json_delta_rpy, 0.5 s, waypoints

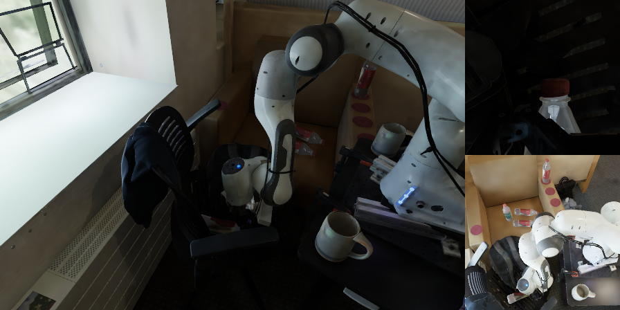R 374 192 -284, -20 -4 -98, -38 92 4, 72. Camera 119 683 588, 43 -63 -65, -82 -57 1

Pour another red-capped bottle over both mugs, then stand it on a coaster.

{"arm": {"position": {"x": 29.0, "y": 17.9, "z": -2.0}, "rotation": {"roll": 0.0, "pitch": 0.0, "yaw": 0.2}, "grip": 0.81}}
